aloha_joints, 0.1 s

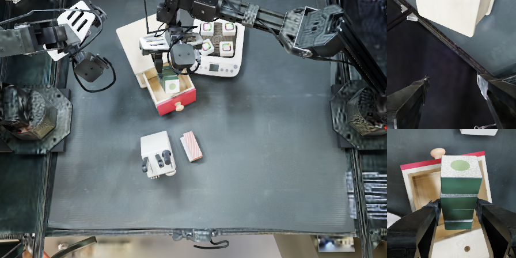R joints -21 45 -46 30 92 -125, 87 84 130, -48 13 -87, -22 94 26, 37. L joints 11 -38 41 35 63 58, 164 247 248, 57 -31 -76, -36 73 -58, 52. Camera -282 14 964, 26 1 -97, -1 -100 -1
[0.184, -0.669, 0.710, 0.603, 1.106, 1.014, 0.81, -0.359, 0.789, -0.805, 0.526, 1.611, -2.187, 0.57]

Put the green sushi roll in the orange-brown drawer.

[0.184, -0.669, 0.710, 0.603, 1.106, 1.014, 0.81, -0.306, 0.800, -0.783, 0.355, 1.540, -2.199, 0.47]
